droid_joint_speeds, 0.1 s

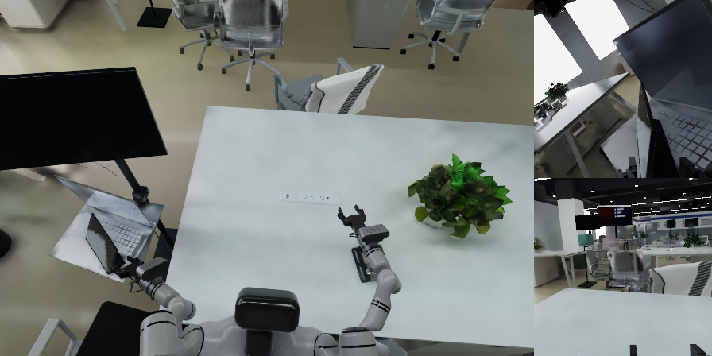R joints 10 116 -56 -86 -109 -51 122, 519 -316 232, 93 27 -26, 27 -96 -3, 64. L joints 29 -122 115 121 65 -71 -46, 258 501 209, 49 83 -27, 64 -55 -53, 54. Camera -88 -4 1321, 56 1 -83, 6 -100 3

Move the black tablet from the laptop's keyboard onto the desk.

[0.00, 0.00, 0.00, 0.00, 0.00, 0.00, 0.00, 0.00, -0.35, 0.65, -0.16, -0.13, -0.56, -0.15, -0.23, 0.31]
